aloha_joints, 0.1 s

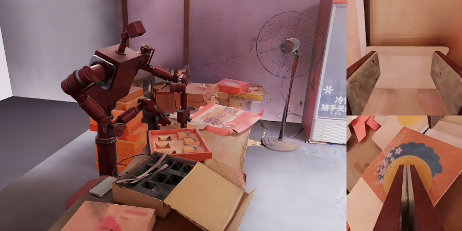R joints 145 -111 -145 -77 12 63 30, 270 194 65, 40 63 -67, 61 -73 -32, 0. L joints 0 73 0 -97 -67 87 -79, 369 210 31, 0 1 -100, -4 -100 -1, 44. Camera 977 -1679 846, -32 88 -34, 94 34 0
[0.006, 1.276, -0.001, -1.696, -1.168, 1.513, -1.374, 0.60, 2.526, -1.936, -2.523, -1.349, 0.210, 1.101, 0.526, 0.00]

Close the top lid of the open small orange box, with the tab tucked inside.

[-0.005, 1.287, -0.005, -1.644, -1.185, 1.497, -1.336, 0.60, 2.526, -1.936, -2.523, -1.349, 0.210, 1.101, 0.526, 0.00]
